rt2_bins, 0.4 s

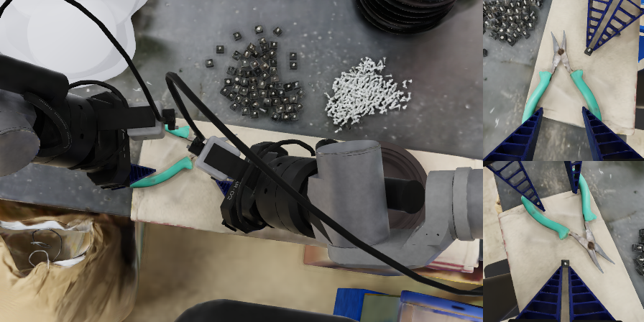R 306 20 17, 19 54 -82, 95 -32 0, 10. L 332 129 18, 13 -56 -82, -98 -21 0, 57. Camera 158 28 875, 20 -4 -98, 13 -99 6

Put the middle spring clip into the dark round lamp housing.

0 130 127 148 128 128 134 255 128 128 132 128 128 128 113
